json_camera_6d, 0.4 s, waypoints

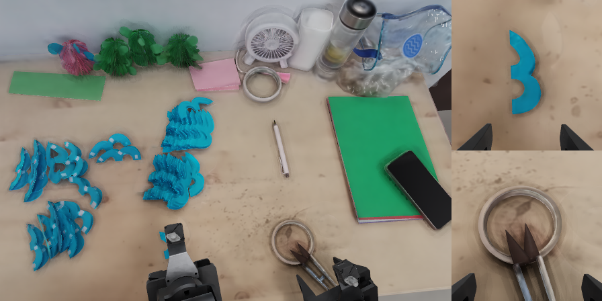R 171 223 579, -30 -36 88, 92 -35 17, 75. L -80 211 543, -24 2 97, 95 -17 24, 47. Camera 666, 3 -37 -93
{"right": {"position": [0.171, 0.223, 0.579], "rotation": [-0.251, -0.862, -0.441, 0.921, -0.354, 0.166], "gripper": 0.075}, "left": {"position": [-0.080, 0.211, 0.543], "rotation": [-0.174, -0.985, -0.024, 0.954, -0.174, 0.244], "gripper": 0.047}}

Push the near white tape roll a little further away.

{"right": {"position": [0.162, 0.222, 0.592], "rotation": [-0.260, -0.863, -0.433, 0.913, -0.366, 0.181], "gripper": 0.075}, "left": {"position": [-0.080, 0.211, 0.543], "rotation": [-0.174, -0.985, -0.023, 0.954, -0.174, 0.243], "gripper": 0.048}}
